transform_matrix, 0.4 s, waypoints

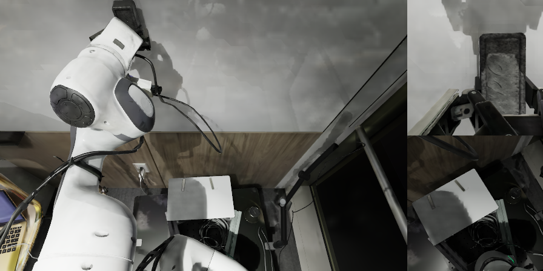R 552 189 715, 97 -4 -23, 4 100 -2, 51. Camera -2 6 1054, 54 -1 -84, -2 -100 0
matrix: -0.230 0.038 0.972 0.552 -0.008 0.999 -0.040 0.189 -0.973 -0.017 -0.230 0.715; gripper: 0.051

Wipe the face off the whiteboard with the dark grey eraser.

matrix: -0.066 0.025 0.998 0.481 -0.002 1.000 -0.026 0.220 -0.998 -0.004 -0.066 0.720; gripper: 0.011
